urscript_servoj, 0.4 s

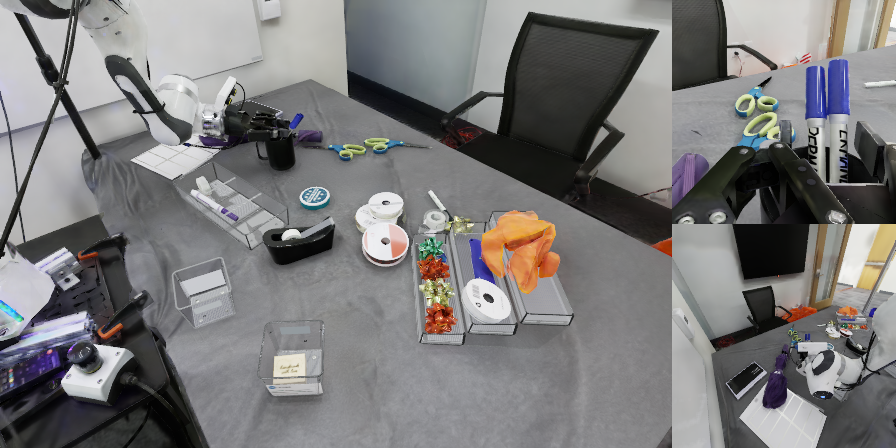R joints 25 50 7 -103 -110 105 -30, 690 167 123, 80 -58 -18, -59 -81 0, 52. Camera 267 -737 620, 40 64 -66, 82 -57 -7
servoj([0.4352, 0.8649, 0.1263, -1.8051, -1.9152, 1.8291, -0.5180])
rq_move(104)

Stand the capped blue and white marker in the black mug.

servoj([0.4174, 0.7021, 0.2040, -1.9666, -1.8109, 1.8485, -0.5356])
rq_move(187)
